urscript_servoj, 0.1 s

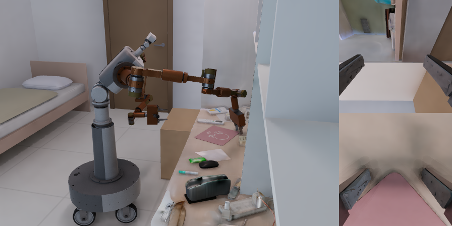R joints 38 68 -8 -42 85 65 34, 961 -221 16, 23 3 -97, 12 -99 0, 63. L joints 29 70 16 -99 75 114 -15, 494 187 1, 99 -10 0, 0 -1 -100, 72. Base. Camera 268 -2120 861, 10 93 -34, 99 -11 0
servoj([0.6646, 1.1864, -0.1391, -0.7384, 1.4770, 1.1375, 0.5997]) # right
rq_move(64) # right
servoj([0.5008, 1.2266, 0.2782, -1.7213, 1.3162, 1.9919, -0.2629]) # left
rq_move(35) # left
set_base([0.000, 0.000, 0.0000])

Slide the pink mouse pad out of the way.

servoj([0.6645, 1.1835, -0.1442, -0.7613, 1.4730, 1.1317, 0.6167]) # right
rq_move(67) # right
rq_move(36) # left
set_base([0.000, 0.000, 0.0006])
